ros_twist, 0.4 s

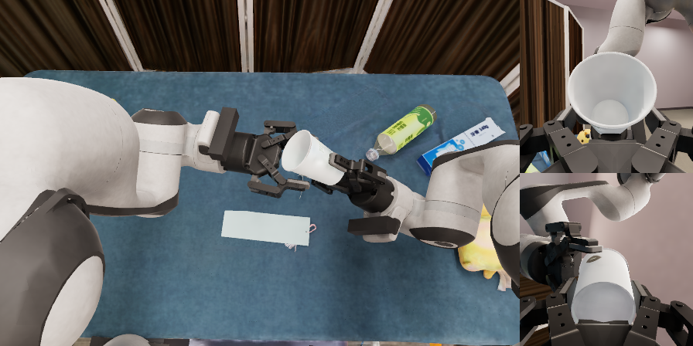R 393 -107 282, 10 81 57, -7 -57 82, 60. L 396 -84 280, -13 -98 17, -99 14 0, 79. Camera 137 -21 859, 37 3 -93, 10 -99 0

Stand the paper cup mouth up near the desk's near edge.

right_twist: {linear: {x: 0.000, y: 0.000, z: 0.000}, angular: {x: 0.00, y: 0.00, z: 0.00}}
right_gripper: {position: 0.060}
left_twist: {linear: {x: 0.000, y: 0.002, z: 0.002}, angular: {x: 0.00, y: 0.00, z: 0.01}}
left_gripper: {position: 0.065}
